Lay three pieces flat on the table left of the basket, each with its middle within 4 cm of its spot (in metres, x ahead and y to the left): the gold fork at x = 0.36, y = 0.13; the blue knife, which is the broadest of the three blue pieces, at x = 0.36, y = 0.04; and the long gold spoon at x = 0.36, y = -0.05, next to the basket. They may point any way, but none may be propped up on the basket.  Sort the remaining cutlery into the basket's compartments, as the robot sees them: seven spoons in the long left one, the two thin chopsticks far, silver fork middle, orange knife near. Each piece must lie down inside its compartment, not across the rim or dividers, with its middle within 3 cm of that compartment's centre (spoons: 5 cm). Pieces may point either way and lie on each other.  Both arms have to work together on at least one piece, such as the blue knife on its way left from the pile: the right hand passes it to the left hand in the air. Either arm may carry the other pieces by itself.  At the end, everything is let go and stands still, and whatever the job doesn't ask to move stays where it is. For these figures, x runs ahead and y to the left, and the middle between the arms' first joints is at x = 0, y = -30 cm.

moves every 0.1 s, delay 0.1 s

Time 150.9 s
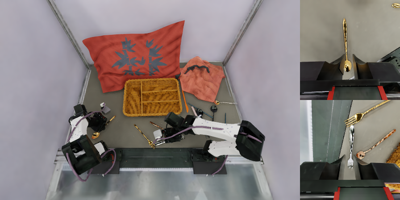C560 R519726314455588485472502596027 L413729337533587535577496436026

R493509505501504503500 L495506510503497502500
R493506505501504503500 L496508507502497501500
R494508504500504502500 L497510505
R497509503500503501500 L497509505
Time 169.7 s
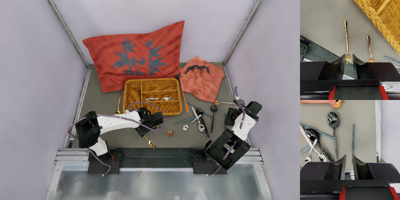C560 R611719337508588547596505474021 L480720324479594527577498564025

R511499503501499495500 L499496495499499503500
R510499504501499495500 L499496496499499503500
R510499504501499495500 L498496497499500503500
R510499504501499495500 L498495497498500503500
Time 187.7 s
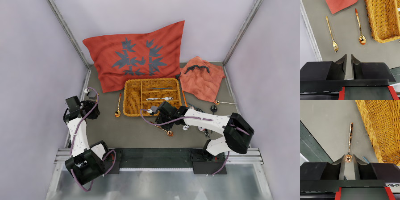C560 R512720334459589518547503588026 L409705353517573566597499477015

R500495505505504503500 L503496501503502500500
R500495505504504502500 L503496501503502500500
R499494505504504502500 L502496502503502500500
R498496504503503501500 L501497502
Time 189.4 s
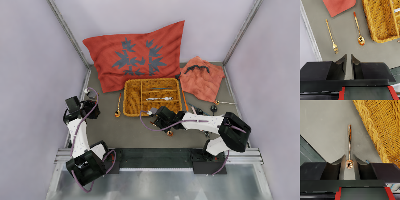C560 R509727334459587526554501584026 L409704353519571568597499474015

R499514501
R500514500
R500514500
R501514500
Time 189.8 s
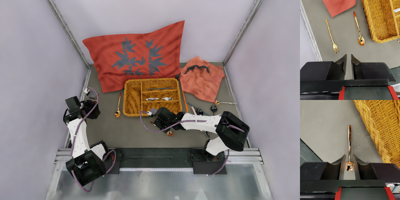C560 R509729335458586527554501584026 L409704353519571568597499474015

R502515499
R502514499
R501512499
R501510500
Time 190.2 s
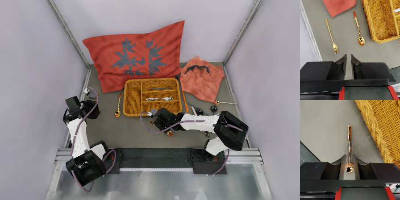C560 R509731335458587527554501584026 L409704353519571568597499474015

R502509500
R502508499
R502508499
R503508499
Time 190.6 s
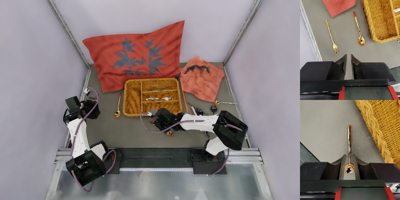C560 R508732335458586527554501584026 L409704353519571568597499474015

R502507499
R502505499
R501502500
hold
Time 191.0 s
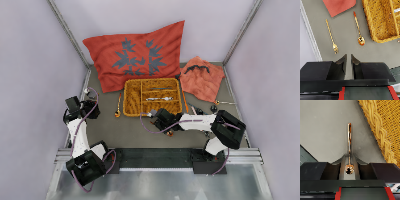C560 R509734335459588526554501584026 L409704353519571568597499474015

hold
hold
R500500500500500500474
R500500500500500500474
R500500500500500500485
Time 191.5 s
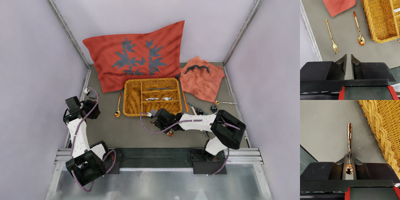C560 R509734335459588526554501584004 L409704353519571568597499474015

hold
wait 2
R501476500
R501453500
R500430500
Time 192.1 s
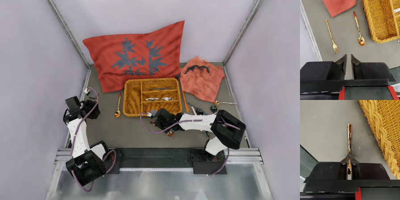C560 R510733334460588525554501584004 L409704353519571568597499474015

R497413502
R500434500
R507465495
R513492491497500495497
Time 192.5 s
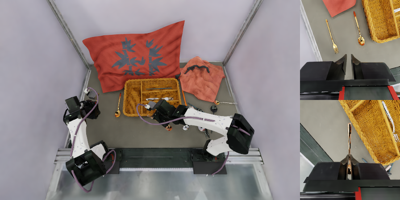C560 R506711337456585528554501584004 L409704353519571568597499474015

R511498492497500496497
R505495496
R502494498
R501493499
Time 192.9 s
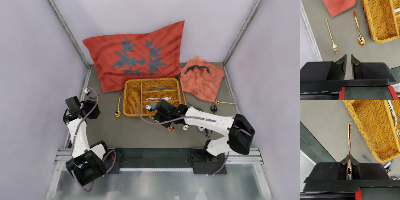C560 R509712335460588526555500584004 L409704353519571568597499474015

R499492500
R497492501
R496492501
R496494502
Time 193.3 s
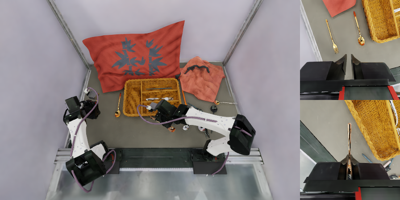C560 R510711335460588525555500584004 L409704353519571568597499474015

R497496501
R498499500
hold
hold
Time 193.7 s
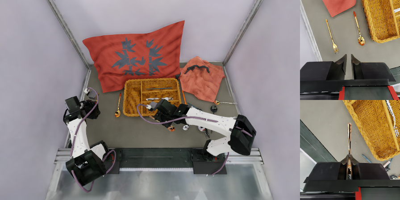C560 R509710335459588526555501584004 L409704353519571568597499474015

R488500511499505501497
R478501522497511502497
R471502530496514503497
R470508534494517503497
R472510536494519503497
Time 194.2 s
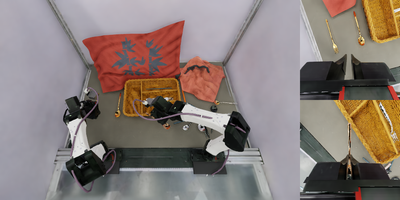C560 R502708339458587527560504580004 L409704353519571568597499474015

R472508537495519504497
R470507539495520505497
R470508539495520505497
R472509539496520504497
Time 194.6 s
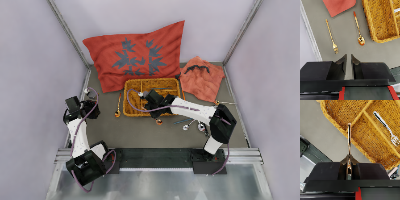C560 R492709348459587529572511569004 L409704353519571568597499474015

R473510540496520504497
R473510540496521504497
R475510540496521503497
R476512540496521503497
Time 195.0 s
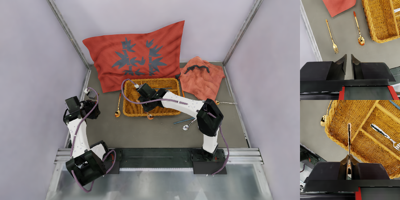C560 R479708360458584534582520553004 L409704353519571568597499474015

R478514539495521502497
R481515537495520502497
R481516538495521502497
R481517538495521502497
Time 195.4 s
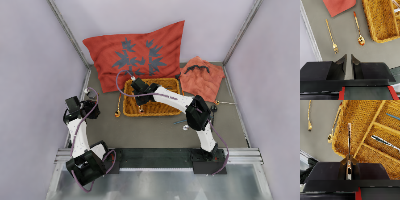C560 R469708370459583538588527538004 L409704353519571568597499474015

R482517537495521502497
R482522537496521501497
R485527536496521499497
R491528531496518498497
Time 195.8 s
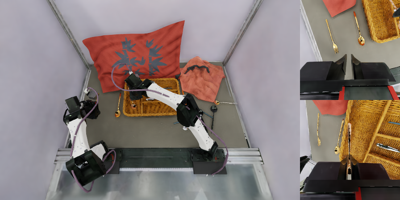C560 R459708379459581543591533524004 L409704353519571568597499474015

R500537522497514494497
R509542513497510491497
R512541510498507490497
R510538510499505491497
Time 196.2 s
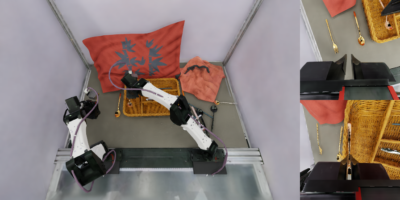C560 R456715384466582545594532513004 L409704353519571568597499474015

R509533509500504492497
R508529509500504493497
R508526508500504494497
R508525508500503495497
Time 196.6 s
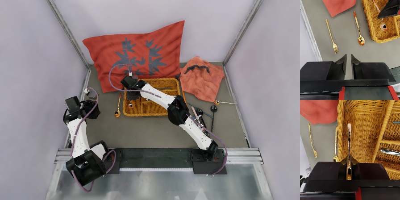C560 R456720385469584545595529511004 L409704353519571568597499474015

R509524507500503495497
R509525506500502495497
R508528506500502495497
R509529506500502495497
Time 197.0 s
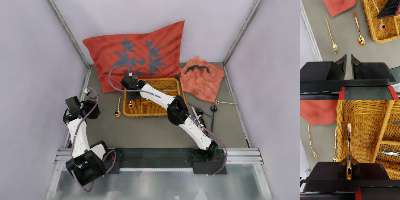C560 R456720386469583546595529511004 L409704353519571568597499474015

R509529506499502495497
R510528506499502495497
R509525506500502495497
R509525505500502495497
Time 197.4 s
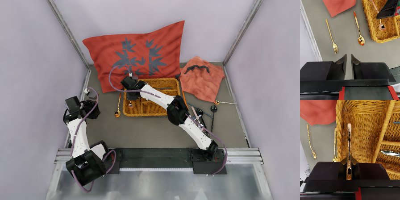C560 R456721386469583546595529511004 L409704353519571568597499474015

R509525504499502495497
R509523504499502495497
R506517502499501496497
R504509502
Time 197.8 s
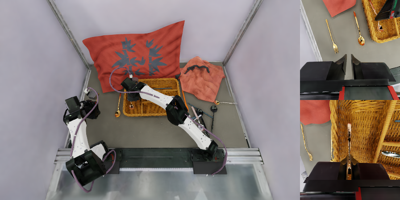C560 R457728386473585546596525510004 L409704353519571568597499474015

R503500502
R501496502
R501496502
R501496502
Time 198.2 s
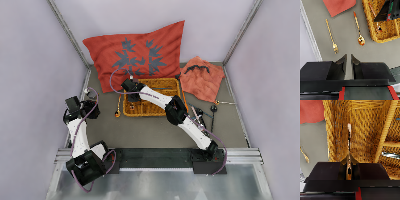C560 R458729386474585546597524509004 L409704353519571568597499474015

R501496501
R500496501
R500496501
R500496500
R499496500
R499496500
R499496500500500501517
R499496500500500501517
R499497500501500501515
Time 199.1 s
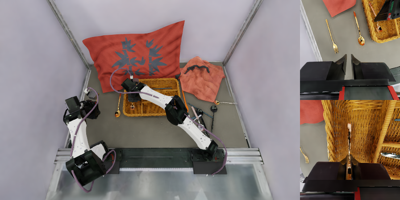C560 R458729386475585546597524509012 L409704353519571568597499474015

R499497500
R499497500
R499497500
R499497500
R499475500504501502500
R500453500507502504500
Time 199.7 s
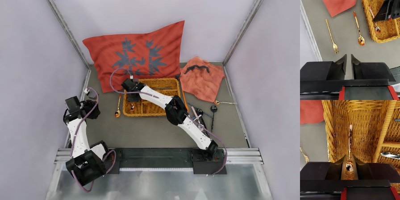C560 R458729386474585546597524509020 L409704353519571568597499474015

R507440498508502504500
R514432494509502504500
R529448489506501501500
R538470484504500498500
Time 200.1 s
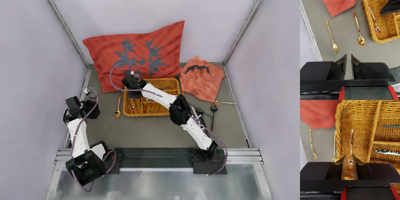C560 R460714387472581552596527509020 L409704353519571568597499474015

R536490485502499497500
R536500487501497496500
R536501491502497497500
R541500490502497497500
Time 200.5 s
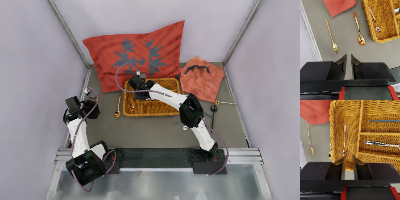C560 R472710380475582552597524509020 L409704353519571568597499474015

R527494494502497499500
R525491494503496500500
R526493492502496500500
R538501485500495497500
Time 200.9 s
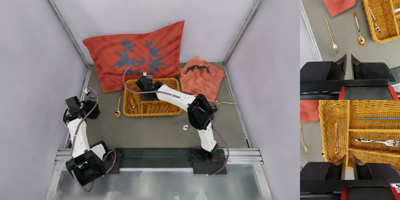C560 R483710378477582553597521510020 L409704353519571568597499474015

R542501484500495497500
R540498485500495498500
R539499485500494498500
R524500489500495499500
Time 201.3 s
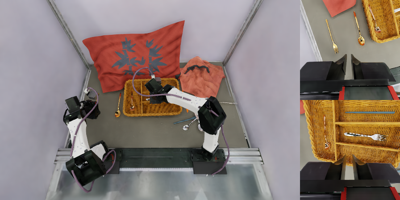C560 R499709372479583552598517511020 L409704353519571568597499474015

R525502488500495498500
R528504487499495498500
R537506482498494497500
R528503488499495498500
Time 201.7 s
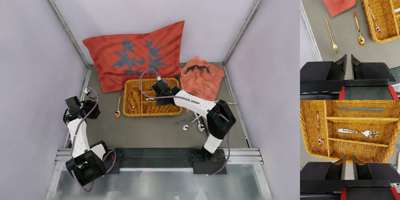C560 R509710368481584551598515513020 L409704353519571568597499474015

R527501488499495498500
R528504486499494497500
R538509481497494496500
R529507485498495497500
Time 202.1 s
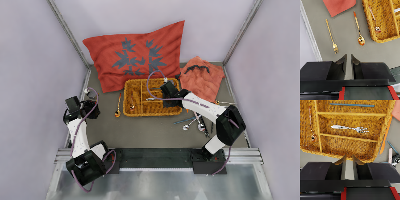C560 R520709365481584551598513514020 L409704353519571568597499474015

R529505486498495497500
R530507484497494496500
R539511479496494495500
R530509483496495496500
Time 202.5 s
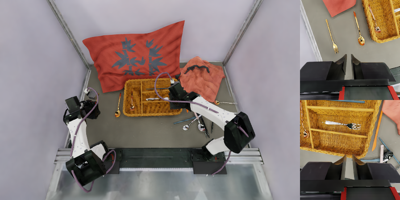C560 R528709363482583552598512515020 L409704353519571568597499474015

R530508482496494496500
R531509481496493495500
R540513476494493494500
R530511480495494495500
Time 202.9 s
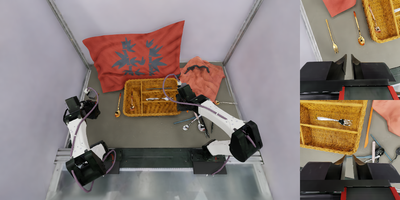C560 R539709360484583553598509516020 L409704353519571568597499474015

R528511480495493496500
R530514479494493496500
R529516479493494496500
R532517478494494495500
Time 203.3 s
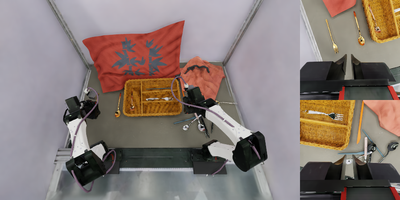C560 R552710355487584553599505516020 L409704353519571568597499474015

R528518479494492496500
R526520480494492496500
R523520482494493497500
R516518484495492498500
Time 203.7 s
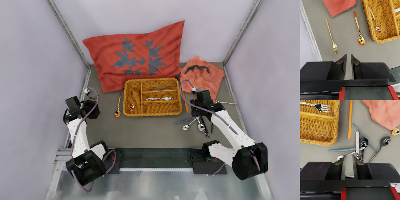C560 R560712352489585552599502517020 L409704353519571568597499474015

R512518485495493499500
R509516487495493499500
R506514490495494500500
R505513491495494500500
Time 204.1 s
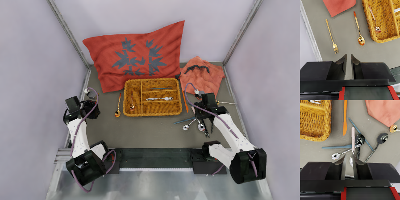C560 R566715349490585551598500519020 L409704353519571568597499474015

R504513491496495500500
R503512491496495500500
R503511491496495501500
R502510493496495501500
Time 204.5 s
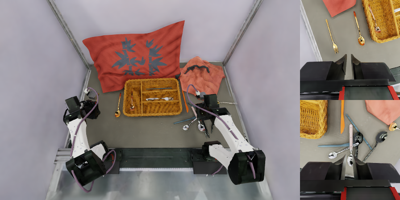C560 R568716348491586550598499520020 L409704353519571568597499474015

R500510493496495501500
R496509493496495502500
R495508494496496502500
R495508495496497502500
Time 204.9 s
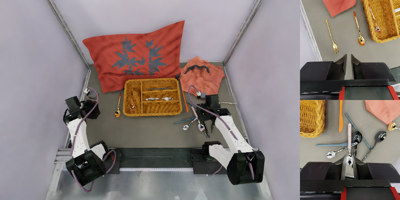C560 R570717348491586550598498521020 L409704353519571568597499474015

R495508495496497502500
R496508495497497502500
R497507496497498501500
R498504497
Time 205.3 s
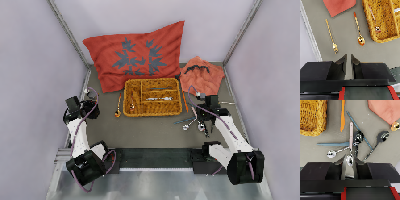C560 R569718347488587549597500523020 L409704353519571568597499474015

hold
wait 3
R503510501500501500500
R506518501500503500500
R508522501500503500500
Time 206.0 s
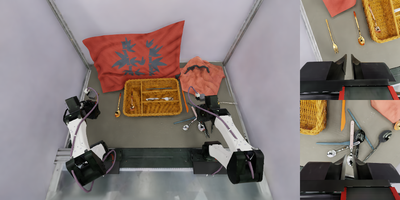C560 R569720346488588547597501524020 L409704353519571568597499474015

R507520503
R503514507504501500500
R501509509504500500500
R501508508504500500500
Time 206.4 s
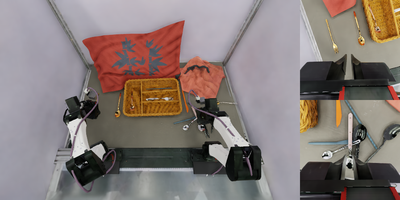C560 R570727345489589545598501521020 L409704353519571568597499474015

R501507508503500500500
R501506506503500500500
R501506505
R501506505
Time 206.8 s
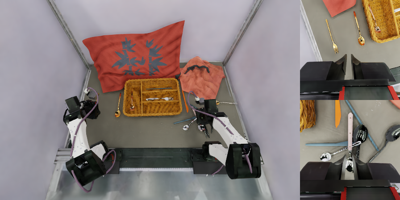C560 R570730345489588546598501522020 L409704353519571568597499474015

R501505505
R501505504
R501504504
R501502504
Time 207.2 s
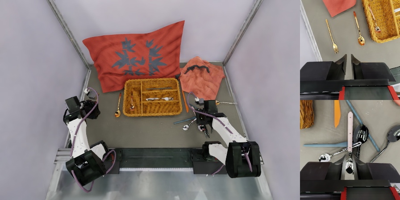C560 R570731346489588546598501522020 L409704353519571568597499474015

R501501504
R501500504
R501500503
R501500503
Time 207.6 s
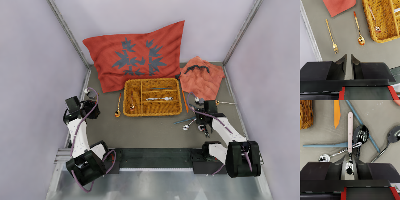C560 R570732346489588546598501522020 L409704353519571568597499474015

R501500502
hold
hold
hold
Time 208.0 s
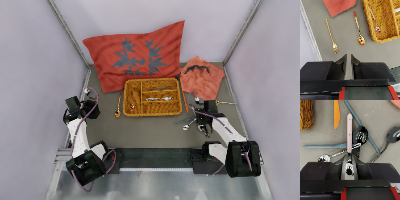C560 R571732347489587547598500522020 L409704353519571568597499474015

hold
hold
R500500500500500500480
R500500500500500500480
